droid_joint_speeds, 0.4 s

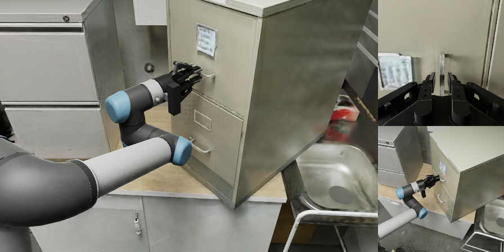R joints -209 -77 101 -204 -107 90, 634 -279 535, 69 -72 0, 0 0 -100, 24. Camera -208 -288 976, 79 3 -61, 4 -100 0

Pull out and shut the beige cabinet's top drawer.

[0.00, 0.01, -0.01, 0.00, 0.00, 0.00, 0.78]
